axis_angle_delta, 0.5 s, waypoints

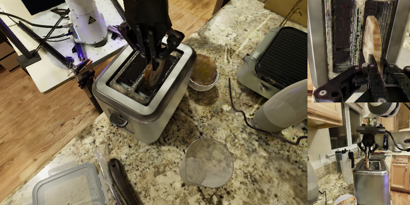R 526 -51 241, 14 -2 -99, 91 40 12, 12. Camera 727 -213 549, -36 29 -89, 63 77 0

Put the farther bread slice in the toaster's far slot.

position: 0.1 0.2 -2.2; rotation: -0.13 0.54 -0.83 1.2; gripper: 1.1
